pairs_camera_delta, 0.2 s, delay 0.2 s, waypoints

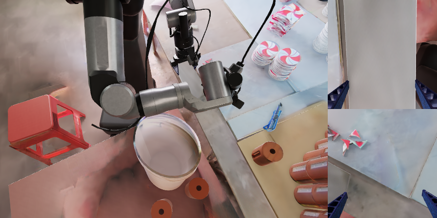R 249 -62 771, 41 -7 91, 77 56 -30, 103. L 120 -202 986, 18 69 70, -94 33 -10, 91. Camera 850, -5 -42 -91

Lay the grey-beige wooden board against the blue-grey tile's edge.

R: position x=+0 y=+0 z=+0 rotation rx=+0.0 ry=+0.0 rz=-0.1 | L: position x=-1 y=+6 z=+18 rotation rx=+0.3 ry=-0.6 rz=-0.3 grip=+12
